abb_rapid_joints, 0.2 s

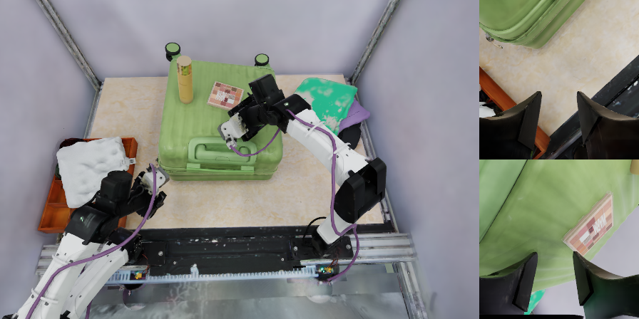R joints 33 94 91 -46 -14 -94, 379 -59 243, 39 54 -74, 60 46 65, 51. L joints -24 26 34 -52 10 20, 149 223 139, 56 -44 -70, -71 -70 -12, 49. Camera -150 -17 956, 46 -3 -89, -3 -100 1
T_ROB_R: MoveAbsJ [32.9,93.9,90.6,-46.2,-13.6,-94.5], vmax, fine, tool0;
T_ROB_R: g_MoveTo 51.2;
T_ROB_L: MoveAbsJ [-24.2,26.2,34.0,-52.2,9.9,20.3], vmax, fine, tool0;
T_ROB_L: g_MoveTo 48.5;

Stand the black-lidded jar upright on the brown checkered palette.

T_ROB_R: MoveAbsJ [31.9,92.2,90.1,-48.2,-14.7,-95.4], vmax, fine, tool0;
T_ROB_R: g_MoveTo 52.1;
T_ROB_L: g_MoveTo 49.5;
